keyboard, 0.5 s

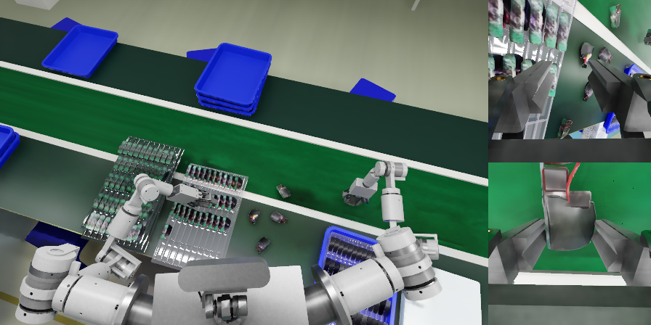R 529 1360 536, 0 100 0, 96 0 -27, 46. L -157 1231 477, 63 77 5, 77 -63 6, 38. Camera 1399, 0 87 49, 100 0 0

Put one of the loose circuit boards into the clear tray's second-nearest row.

R> x6 L> d85 r3 s8 q3 l9
